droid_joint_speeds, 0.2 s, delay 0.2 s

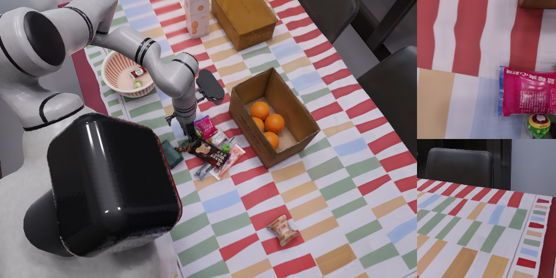R joints -3 111 -33 -76 -111 -89 99, 335 -401 150, 74 35 -57, 41 -91 -2, 62. L joints -19 -85 133 105 133 80 -240, 209 254 28, 0 0 -100, 16 -99 0, 21. Camera 130 -93 829, 15 36 -92, 92 -38 0

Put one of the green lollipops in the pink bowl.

[0.00, 0.00, 0.00, 0.00, 0.00, 0.00, 0.00, 0.00, 0.02, -0.05, 0.04, -0.13, 0.05, -0.10, 0.06, 0.67]
